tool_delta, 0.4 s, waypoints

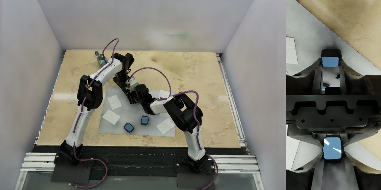R -58 941 551, -56 46 69, 78 0 63, 41. L -80 934 575, 0 100 -1, 77 1 64, 31. Camera 966, 2 86 50, 100 -2 0

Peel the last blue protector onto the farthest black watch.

R497500500500499500496 L501502499498501500497
